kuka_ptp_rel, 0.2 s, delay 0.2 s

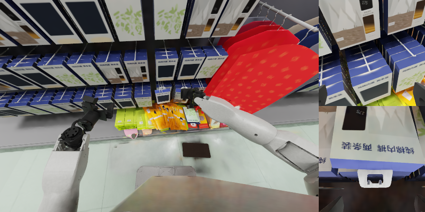R joints -35 -45 57 107 96 26 54, 641 -141 529, 76 6 -64, -8 100 0, 70. L joints -28 24 21 -135 19 33 14, 463 344 656, 95 -17 -25, -21 -96 -17, 89. Torso joints -514. Base. Camera 158 57 1099, 53 0 -85, 0 -100 0

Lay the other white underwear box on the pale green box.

R: PTP_REL {A1 -0.78, A2 1.06, A3 0.24, A4 -2.59, A5 0.71, A6 0.00, A7 -1.57}
R: GRIP(70.1)
